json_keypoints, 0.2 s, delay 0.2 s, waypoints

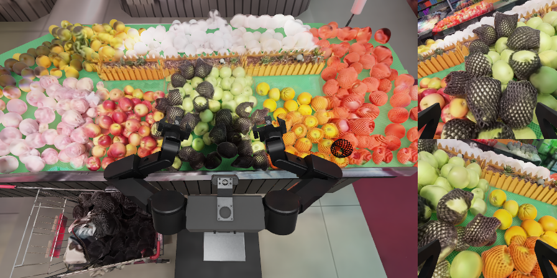R 423 -214 206, 94 3 -33, 13 -95 27, 99. L 423 209 216, 96 -4 -29, -13 -94 -30, 99. Camera -136 45 1121, 46 1 -89, 0 -100 -1
{"right": {"points": [309.1, -218.0, 245.5, 415.0, -157.4, 190.2, 430.0, -271.0, 222.5]}, "left": {"points": [308.8, 214.3, 250.8, 415.5, 153.3, 197.6, 431.3, 265.6, 233.6]}}

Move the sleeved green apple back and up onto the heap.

{"left": {"points": [312.9, 194.8, 261.9, 413.9, 132.9, 199.5, 432.9, 246.0, 231.7]}}
